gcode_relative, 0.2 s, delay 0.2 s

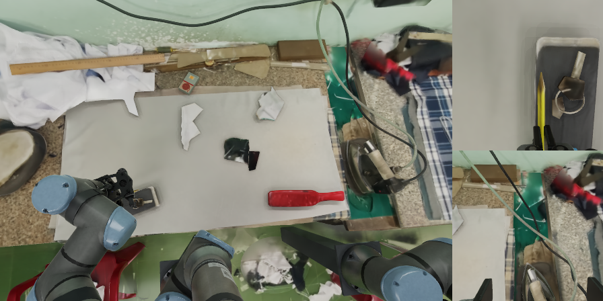R 376 -371 435, 50 -1 -87, -1 -100 1, 88. L 304 491 81, 0 -1 -100, -95 -32 1, 6. Camera 268 184 850, 21 -6 -98, -8 -100 4

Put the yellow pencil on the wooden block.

T2 G91 G1 X0.5 Y-1.1 Z-4.5 A0.0 B0.0 C0.0 S0.2
